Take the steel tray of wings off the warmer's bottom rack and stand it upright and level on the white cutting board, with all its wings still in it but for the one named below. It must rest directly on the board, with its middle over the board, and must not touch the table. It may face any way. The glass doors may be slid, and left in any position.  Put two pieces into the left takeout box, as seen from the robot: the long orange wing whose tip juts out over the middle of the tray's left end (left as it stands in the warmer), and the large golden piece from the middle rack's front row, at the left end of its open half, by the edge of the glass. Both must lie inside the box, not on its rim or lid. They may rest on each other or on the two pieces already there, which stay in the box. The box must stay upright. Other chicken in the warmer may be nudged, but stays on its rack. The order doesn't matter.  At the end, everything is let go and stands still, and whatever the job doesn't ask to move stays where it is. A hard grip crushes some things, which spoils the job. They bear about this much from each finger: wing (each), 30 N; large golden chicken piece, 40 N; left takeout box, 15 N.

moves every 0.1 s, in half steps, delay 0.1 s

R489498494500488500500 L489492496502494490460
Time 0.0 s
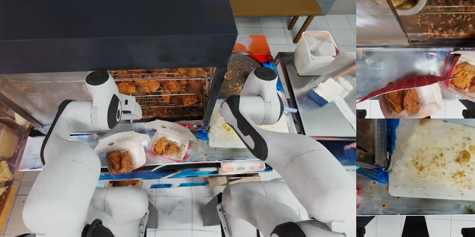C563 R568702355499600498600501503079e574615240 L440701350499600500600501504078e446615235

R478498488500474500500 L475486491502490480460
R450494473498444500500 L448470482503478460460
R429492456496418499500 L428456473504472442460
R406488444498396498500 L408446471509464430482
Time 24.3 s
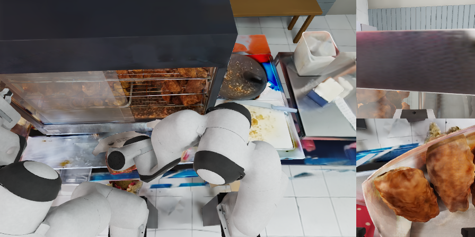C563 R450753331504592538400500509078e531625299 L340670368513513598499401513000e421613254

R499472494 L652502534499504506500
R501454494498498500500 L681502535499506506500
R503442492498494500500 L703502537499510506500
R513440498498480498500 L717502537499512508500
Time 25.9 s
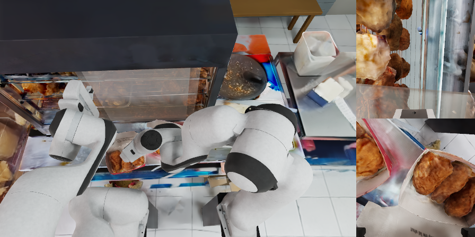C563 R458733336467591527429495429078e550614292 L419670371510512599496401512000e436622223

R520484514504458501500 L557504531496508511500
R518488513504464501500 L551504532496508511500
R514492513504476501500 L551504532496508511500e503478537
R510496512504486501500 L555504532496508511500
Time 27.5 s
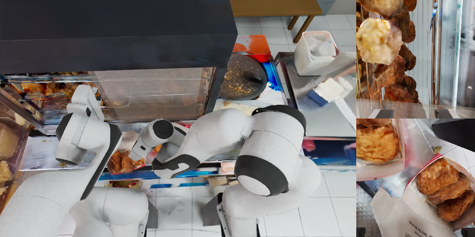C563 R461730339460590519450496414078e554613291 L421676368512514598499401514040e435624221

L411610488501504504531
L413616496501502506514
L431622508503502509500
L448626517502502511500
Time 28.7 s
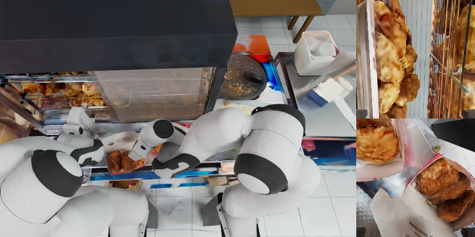C563 R461730339460590519450496414078e554613291 L402711371513505599497400505077e428610262

L504506501501502506500
L506506499499502506500
L506506499499502506500e494502499
L506506499
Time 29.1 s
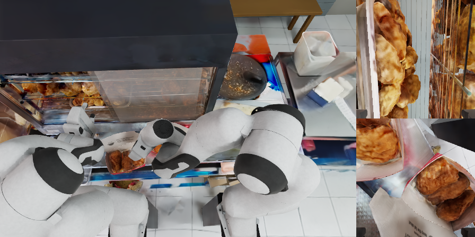C563 R461730339460590519450496414078e554613291 L402711372513505599499400505077e428610263

L504504499
L502502498
hold
hold
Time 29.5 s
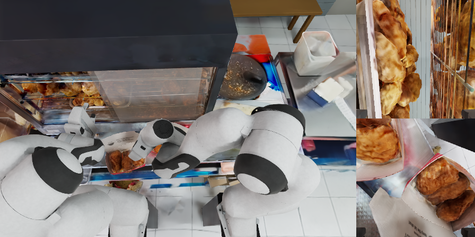C563 R461730339460590519450496413078e554613291 L402712372514505599501400505077e427610264

hold
L505508507
L508514514
L510520524
L506520532498498500500
L501516539498498502500
L498512542496498501500
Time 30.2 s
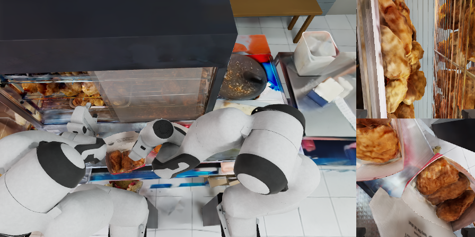C563 R461730339460590519450496413078e554613291 L404714374514507599501400507077e428610267

L497508540
L497508538
L497506536
L498506534
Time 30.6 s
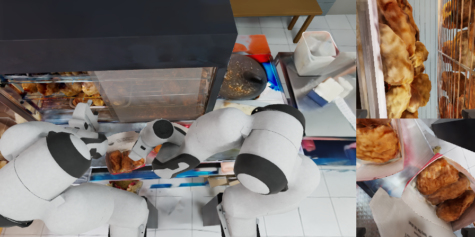C563 R461730339460590519450496413078e554613291 L404715378513509599502400509077e429610273

L498506532
L499506530
L500504524
L501502518499500494500
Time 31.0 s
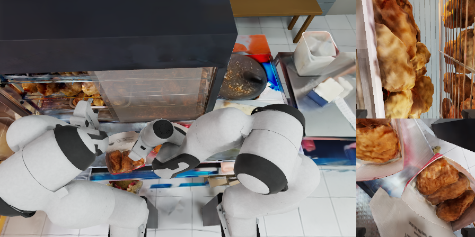C563 R461730339460590519450496413078e554613291 L403716381513509599504400509077e430610277

L501498516501500492460
L501494516503500492460
L501492516506500491460
L501488518506500491460
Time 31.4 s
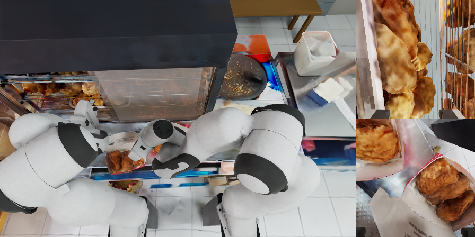C563 R461730339460590519450496413078e554613291 L403717382513510599504401509029e431610279

L501488518506500491482
L501488518506500491500
L503492517506500491500
L503494515503500492500
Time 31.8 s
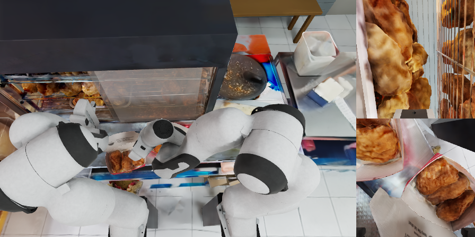C563 R461730339460590519450496414078e554613291 L403715383513507599504400507000e431611279

L502498513503500492500
L502498513501500492500
L502498511501500492500
L502498511501500492500
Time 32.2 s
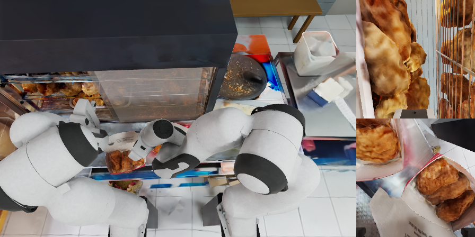C563 R461730339460590519450496414078e554613291 L403715383513507599504400506000e431611280

L500498510501500494500
L499500506
L497500504
hold
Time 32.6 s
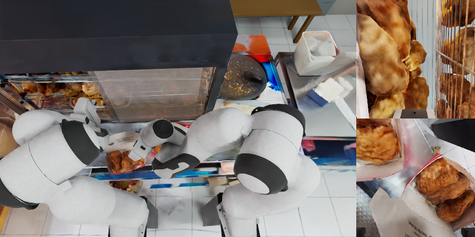C563 R461730339460590519450496414078e554613291 L404715385514506599501400506000e432611281

L496498497
L497498495
L497498495
L498500498
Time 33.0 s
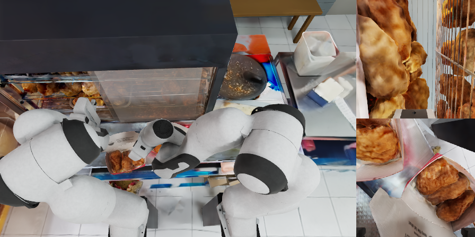C563 R461730339460590519450496414078e554613291 L403715385513506599501400506000e432611281

L502500498
L502500498
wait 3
L503500486
L502502476
L504504466496500501540
L505502460494500501540
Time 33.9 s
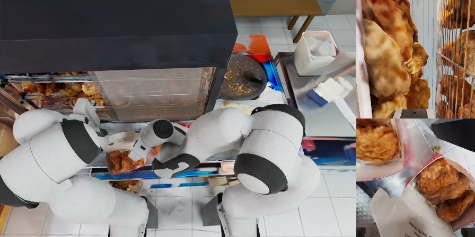C563 R461730339460590519450496414078e554613291 L403715384513507599500400507004e432611281

L505500460489500502540
L505500462487500504519
L507510463485500503535
L508510469489500504530
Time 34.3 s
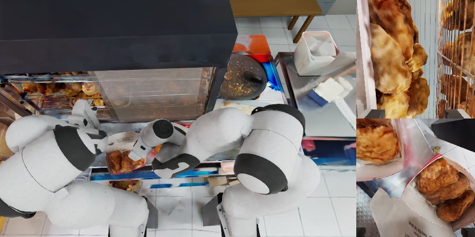C563 R461730339460590519450496414078e554613291 L403715381513509599500400509055e430610276

L508504481493502505516
L506500487495502505500
L504500489495502505500
L504498491495502505500
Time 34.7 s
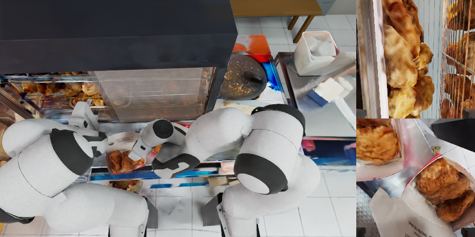C563 R461730339460590519450496414078e554613291 L403716379513512598500401512078e430610274

L505498497
L503500505502500502500
L502504511
L503508517
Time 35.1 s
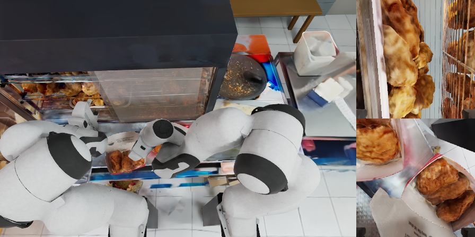C563 R461730339460590519450496414078e554613291 L403716378513513598501401513078e429610272

L502510523504500501500
L501510529506500501500
L500510533508500499500
L498512534508500501500
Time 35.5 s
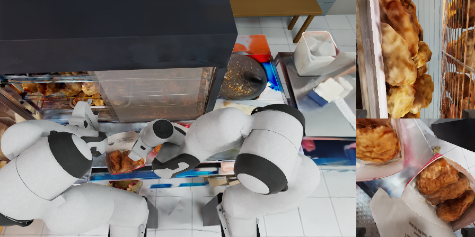C563 R461730339460590519450496414078e554613291 L404716379514512598501401512078e430610273

L498512532
L497512528
L498510524
L496506520
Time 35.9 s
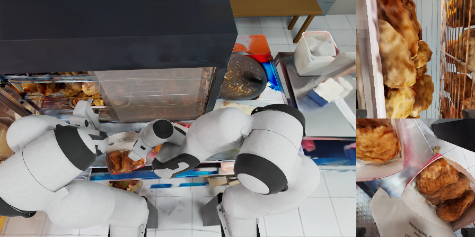C563 R461730339460590519450496414078e554613291 L404716381514510599501400510078e431610277

L497506518
L497506518
L499506516
L498508512
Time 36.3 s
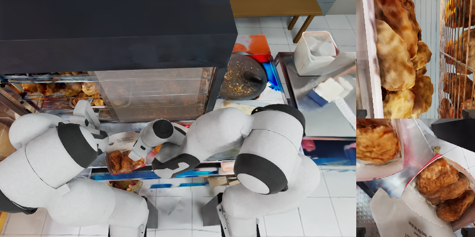C563 R461730339460590519450496414078e554613291 L404716382514509599501400509078e431610279

L497506506
hold
L500500500
hold
L500498498
L501498496
L501496496
L501496494
L501494492
L502492490
L502492488
L502490488
L502490488
L500486488
L500484488502500498500
L500482490
L499482492504498499500
L499480492506498499500
L499480494507498497500
L499480496509498497500
L498480498509498497500
L500480498509500497500
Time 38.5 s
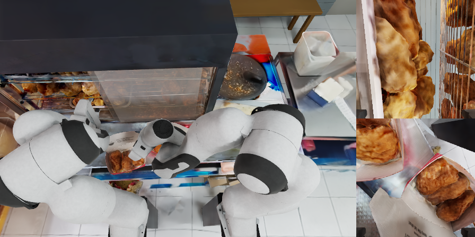C563 R461730339460590519450496414078e554613291 L404717383514508599501400508078e432611281

L500480498508500499500
L500480498508500499500
L500480498506500499500
L500482498506500499500
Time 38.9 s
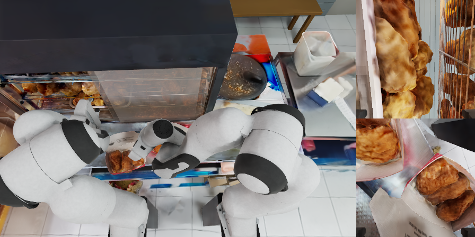C563 R461730339460590519450496414078e554613291 L404717383514508599501400508078e432611281

L500482498506500499500
L500482498506500499500
L500482498506500499500
L500482498
L500484500
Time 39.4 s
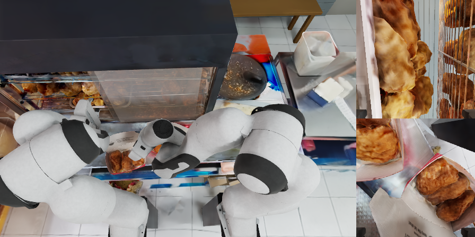C563 R461730339460590519450496414078e554613291 L404716383514507599501400507078e432611281

L500484500504500499492
L500484500504500499492
L500486500
L499486496e495498485
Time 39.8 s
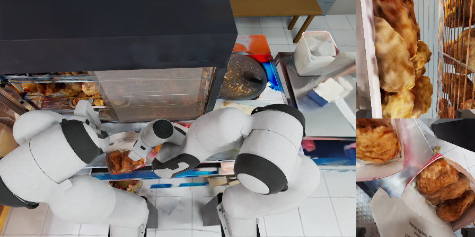C563 R461730339460590519450496414078e554613291 L404716383514506599501400506068e432611281

L499488496
L499490496
L499490496
L499490496502500500495
L499490496502500500495
L499490496
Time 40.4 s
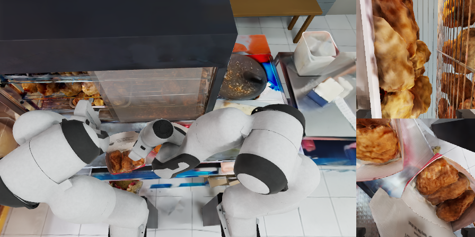C563 R461730339460590519450496414078e554613291 L404716383514506599501400506065e432611281

L499490496
L499492496
L499494494
L499498494
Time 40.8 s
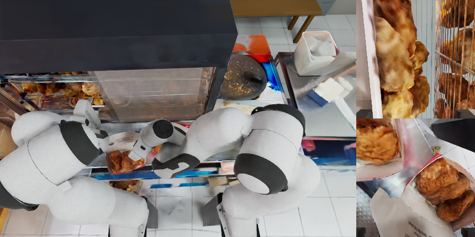C563 R461730339460590519450496414078e554613291 L404715383513505599501400505066e431611280

L501502494
L501504494
L503504496
L502504498
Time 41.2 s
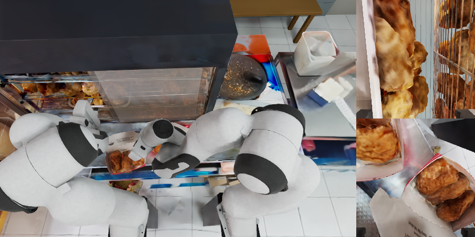C563 R461730339460590519450496414078e554613291 L403714382514504599501400504066e431611279

hold
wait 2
L500502502498500500491
L500502502500500500491
L499500504500500500492
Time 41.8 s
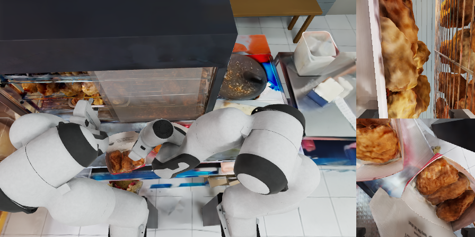C563 R461730339460590519450496414078e554613291 L404715382514505599501400505056e431610279

L499500506500500500493
L499498508500500500486
L499498508500500500495
L498498510502500500485
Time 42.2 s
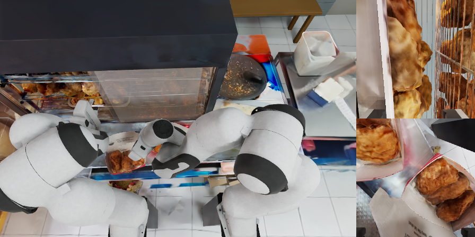C563 R461730339460590519450496414078e554613291 L404715382514505599501400505039e431610279

L498498510
L498498510502500500494
L498498510502500500506
L498498510
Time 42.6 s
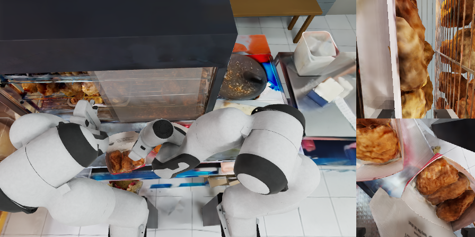C563 R461730339460590519450496414078e554613291 L404715382514505599501400505031e431610279

L498498510
L498498510
L498500510
L499502508
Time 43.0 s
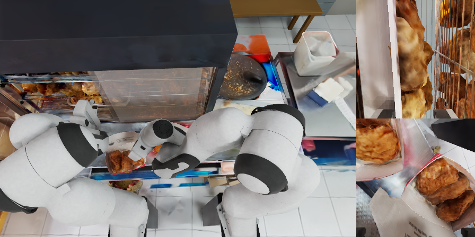C563 R461730339460590519450496414078e554613291 L404714382514505599501400505030e431610279

L501504506
L501504504
L502504502
hold
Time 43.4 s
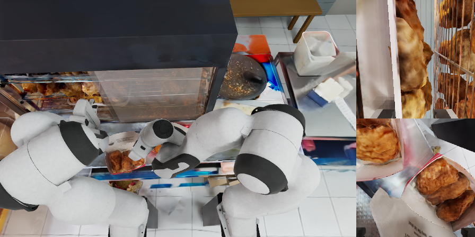C563 R461730339460590519450496414078e554613291 L403715383514505599501400504030e431611280

hold
hold
hold
hold
L500498500500498498489
